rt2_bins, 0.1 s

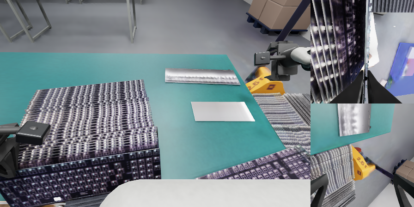R 586 -383 158, 71 0 -71, 71 0 71, 89. L 188 368 140, -27 -8 -96, -94 -18 28, 5. Base. Camera 65 60 481, 70 -1 -72, 0 -100 1

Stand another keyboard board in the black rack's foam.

0 128 128 128 128 128 128 0 126 127 129 128 128 128 255 128 128 128
